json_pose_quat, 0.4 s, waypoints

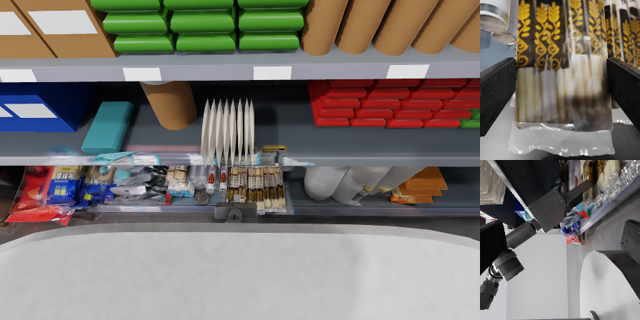R 260 -218 199, 50 87 -2, -2 -1 -100, 94. L 438 41 121, 56 0 -83, 0 -100 0, 67. Base. Camera 62 -1 1122, 52 3 -86, 2 -100 -3
{"right": {"position": [0.260, -0.218, 0.199], "rotation": [0.678, -0.689, 0.186, -0.177], "gripper": 0.094}, "left": {"position": [0.438, 0.041, 0.121], "rotation": [0.000, 0.956, 0.000, 0.294], "gripper": 0.067}, "base": [0.000, 0.000, 0.000]}

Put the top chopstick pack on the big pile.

{"right": {"position": [0.260, -0.217, 0.199]}, "left": {"position": [0.442, 0.042, 0.116], "rotation": [0.001, 0.955, 0.002, 0.295], "gripper": 0.047}}
